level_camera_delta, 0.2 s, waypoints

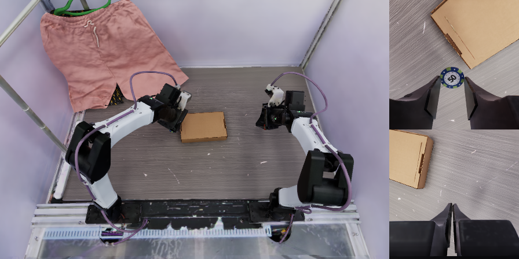R 252 832 506, -43 70 57, 90 28 33, 0. L -98 847 502, 25 89 39, 84 1 -54, 39. Camera 944, -1 87 50, 100 1 0

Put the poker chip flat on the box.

R500500500501501500500 L542506516497505501494
